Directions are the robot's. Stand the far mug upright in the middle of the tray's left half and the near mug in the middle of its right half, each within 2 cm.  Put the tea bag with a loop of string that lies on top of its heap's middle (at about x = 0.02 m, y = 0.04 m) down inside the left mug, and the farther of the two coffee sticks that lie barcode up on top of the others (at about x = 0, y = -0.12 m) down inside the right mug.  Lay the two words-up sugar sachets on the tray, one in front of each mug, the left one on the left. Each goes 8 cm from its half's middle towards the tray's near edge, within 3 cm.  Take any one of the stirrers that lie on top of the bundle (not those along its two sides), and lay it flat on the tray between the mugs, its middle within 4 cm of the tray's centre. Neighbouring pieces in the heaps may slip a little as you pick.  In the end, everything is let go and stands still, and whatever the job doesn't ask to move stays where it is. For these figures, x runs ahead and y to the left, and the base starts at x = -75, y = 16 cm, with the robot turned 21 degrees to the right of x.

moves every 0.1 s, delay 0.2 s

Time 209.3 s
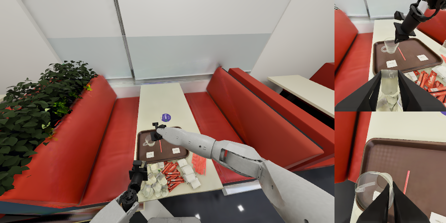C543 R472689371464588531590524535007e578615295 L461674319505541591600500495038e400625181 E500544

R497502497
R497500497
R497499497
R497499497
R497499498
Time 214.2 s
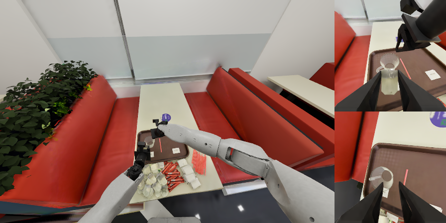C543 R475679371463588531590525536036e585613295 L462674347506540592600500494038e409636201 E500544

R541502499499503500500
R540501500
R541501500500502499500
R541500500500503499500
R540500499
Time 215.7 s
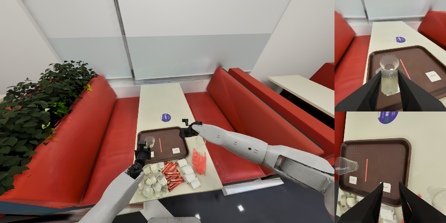C543 R529678373467588535594525525036e625606283 L462674348506540591600499494038e411637202 E500544

R540499498
R541500499500502500500
R541500499499502500500
R542500499499503499500
R541500498
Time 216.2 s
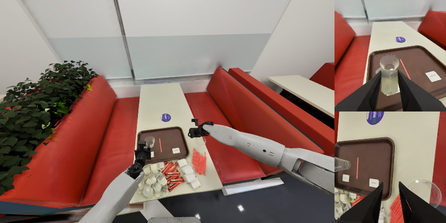C543 R546678373468588536594525522036e635602277 L462674348506540591600499494038e411637202 E500544

R540499498500502499500
R540500498500503499500
R526500498
R523501498
R522501499
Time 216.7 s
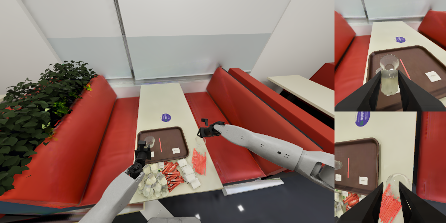C543 R564678373470588537595525518036e644597272 L462674348506540591600499494038e411637202 E500544

R522502499499501500500
R516502498
R514506498
R509508498
R509509498
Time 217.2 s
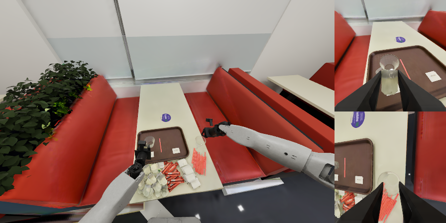C543 R572678374470588537595525517036e647595270 L462674348506540591600499494038e411637202 E500544

R508508498
R506507497
R504507498
R503508499e500496502
R503509498e500496503
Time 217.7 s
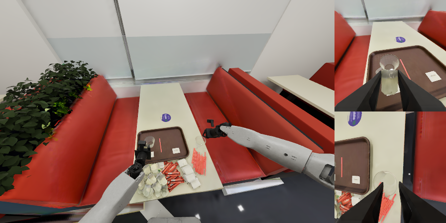C543 R574680374470588537595525517036e647596269 L462674348506540591600499494038e411637202 E500544

R502506498
R500498503
R500495504
R500497502
hold
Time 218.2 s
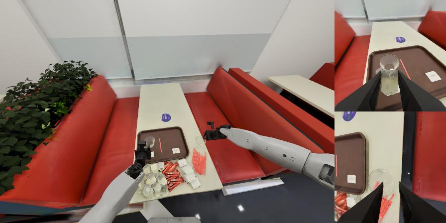C543 R575685372471589536595524517036e647595269 L462674348506540591600499494038e411637202 E500544

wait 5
R499502500501501500500 L500499505
R498504500 L500500509
R497511499 L500500520
R497517498500501499500 L502500528
R498520497 L503501534
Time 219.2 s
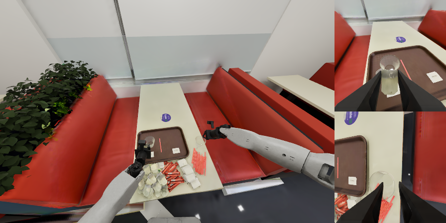C543 R575684374470588538595525517036e647596270 L462675350506540591600500494038e411638205 E500544

R497521496 L503500537
R499516497 L502502534
R500510498 L502503531
R499504498 L502510522
R500502498 L501514515e515504511
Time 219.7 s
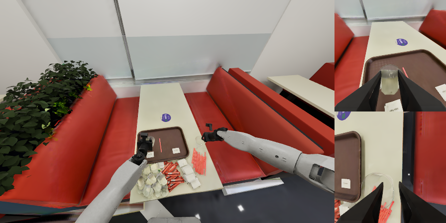C543 R574692374472588538596524516036e644599270 L462677365506540591600500494038e417641216 E500544

R500501498499500500464 L501518508e514504505
R500501498500500500464 L502521503
R500501498500500500478 L500515501
R500501498499500500495 L500509501
R500501498499499500495 L500501502
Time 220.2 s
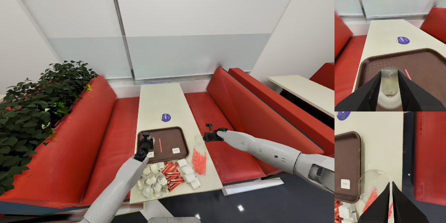C543 R574692374471588539596524516006e643599271 L463686371506541591600500494038e422643221 E500544

R500500498499499500495 L501498502
R500496497 L501497501501500500514
R500491498 L501498500501500500513
R500482499 L500499500500500500510
R498474501
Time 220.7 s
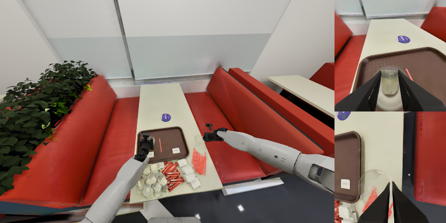C543 R574692374471588538596524516006e644599271 L463687371506540591600500494044e422643222 E500544

R491474505501499500495 L500493498
R485474511 L500488497
R474481512502498501495 L501480493500501501500
R463488509502496502495 L502474489499502502500
R457493508501495502495 L506480482497506504500
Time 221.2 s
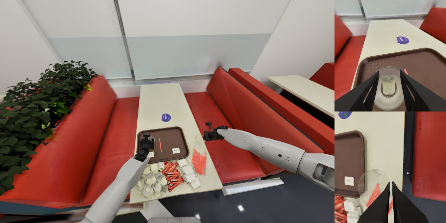C543 R572687373473589536596522516006e644598271 L464684371506540591600500493049e422643221 E500544

R458495509501495501495 L513488479495510506500
R461494511501496501495e478510514 L518497475493514508500
R463493512502496501495e478509514 L522502472492516509500
R462494510501496501495 L521502473493517509496
R461496507500496501495 L520500475493517509500
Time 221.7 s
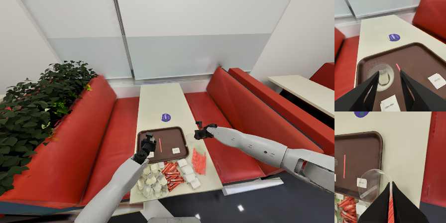C543 R553686375469589534594524524006e635602277 L472679361517548586597507477049e414639219 E500544

R461494509501496501495 L520497477493516510495e484488506
R461493510501496501495 L520496479494516510500e487489509
R462494510501496501495 L522498477494516509500
R461493510501496501495 L525500475493517508500
R462493510501496501495 L520498477494516509500
